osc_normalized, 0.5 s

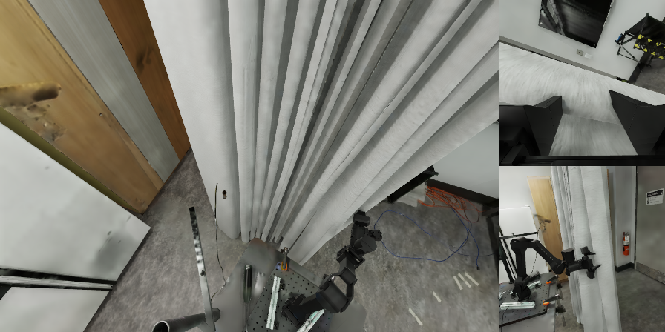R 503 -74 198, 99 15 -3, 2 -34 -94, 63. Camera -38 193 1127, 43 28 -86, 54 -84 0

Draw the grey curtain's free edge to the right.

[0.007, -0.024, 0.000, 0.002, 0.000, -0.013, -0.33]
